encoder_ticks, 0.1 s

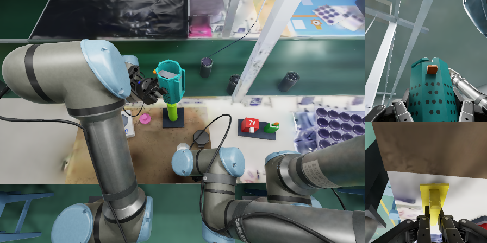R joints -7 -88 -143 -79 80 -13, 198 -188 25, 11 -63 -77, 98 18 0, 15. L joints -84 -134 -94 -194 52 231, 400 49 327, -30 -63 71, -91 40 -3, 69. Camera 72 7 749, 41 1 -91, 0 -100 -1
1966,1042,424,1147,2953,1898,15,1094,525,977,-163,2638,4681,69

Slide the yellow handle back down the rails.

1957,1102,444,1088,2950,1896,0,1094,525,977,-163,2638,4681,29
